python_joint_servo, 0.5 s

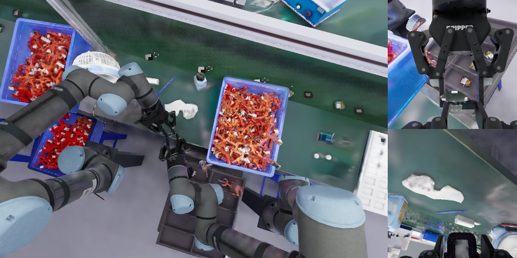R joints 14 -108 -124 -15 37 231, 206 119 153, 72 41 -56, -59 78 -18, 48. L joints -100 -83 -126 -89 53 147, 225 137 172, -47 -53 -71, -58 79 -20, 35. Camera 149 1 1008, 15 4 -99, 29 -96 0
right.servo_j([0.250, -1.892, -2.172, -0.269, 0.645, 4.024])
right.gripper.move(0.048)
left.servo_j([-1.741, -1.449, -2.199, -1.547, 0.930, 2.570])
left.gripper.move(0.035)

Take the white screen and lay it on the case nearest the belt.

right.servo_j([0.237, -1.911, -2.163, -0.245, 0.649, 4.006])
left.gripper.move(0.000)
